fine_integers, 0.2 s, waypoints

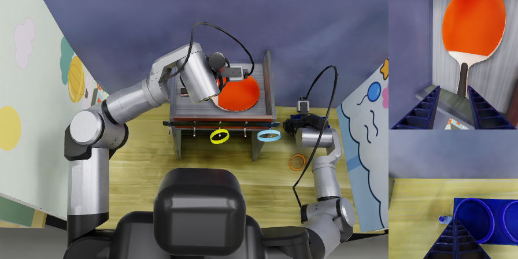R 544 -409 64, 64 1 -77, 1 -100 -1, 3. L 500 -37 441, 48 -14 -87, -88 -9 -47, 47. Camera -24 -26 1255, 41 2 -91, 2 -100 -2
54363,-40920,6408,-29446,-47,-10621,292,50041,-3716,44092,-20467,19406,-6715,4651

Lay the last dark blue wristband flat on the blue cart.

54473,-40921,6088,-29426,-34,-10634,0,50057,-3696,44098,-20463,19394,-6718,4754
